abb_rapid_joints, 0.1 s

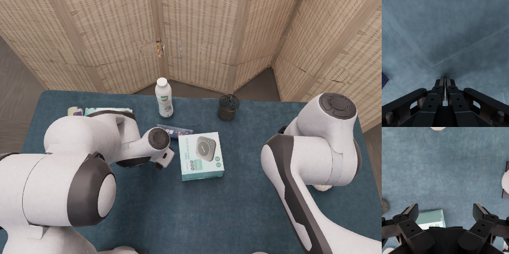R joints 1 -40 -1 -153 0 113 46, 332 -250 301, 0 0 -100, -100 1 0, 85. L joints 9 14 -13 -149 67 157 4, 420 218 23, 16 30 -94, -89 45 -1, 2. Camera 75 24 1047, 43 0 -90, 4 -100 2
T_ROB_R: MoveAbsJ [0.6,-40.2,-1.1,-153.2,-0.4,112.6,45.8], vmax, fine, tool0;
T_ROB_R: g_MoveTo 84.9;
T_ROB_L: MoveAbsJ [8.7,13.6,-13.2,-149.2,67.2,156.8,3.5], vmax, fine, tool0;
T_ROB_L: g_MoveTo 1.9;

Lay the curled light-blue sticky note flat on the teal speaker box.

T_ROB_L: MoveAbsJ [8.6,10.6,-14.2,-150.5,63.1,155.8,7.1], vmax, fine, tool0;
T_ROB_L: g_MoveTo 0.0;
